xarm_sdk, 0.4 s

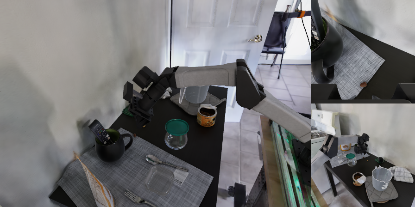R 613 68 66, 57 31 -76, 48 -88 0, 29. Camera 317 551 558, 34 -75 -57, -92 -39 -3
arm.set_servo_cartesian([612.7, 68.2, 65.9, 180.0, -40.2, 28.8])
arm.set_gripper_position(332)

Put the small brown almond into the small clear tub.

arm.set_servo_cartesian([618.7, 69.3, 53.2, 179.5, -40.5, 29.8])
arm.set_gripper_position(334)
